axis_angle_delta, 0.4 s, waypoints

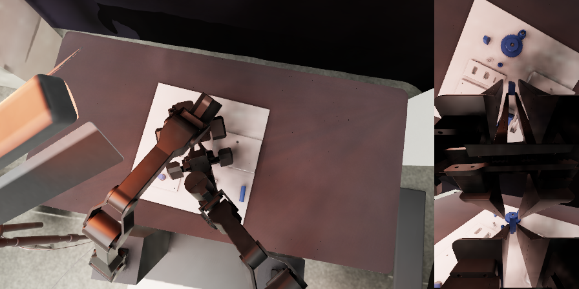R 371 55 89, 86 35 -38, 38 -93 0, 9. L 398 66 99, 22 6 -97, 32 -95 2, 26. Camera 221 -38 965, 17 3 -98, 13 -99 -1

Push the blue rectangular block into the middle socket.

right position: 0.0 0.1 0.0; rotation: 0.73 -0.31 -0.62 0.4; gripper: 0.2
left position: -0.1 -0.1 -0.6; rotation: -0.36 -0.70 -0.62 1.2; gripper: 0.2
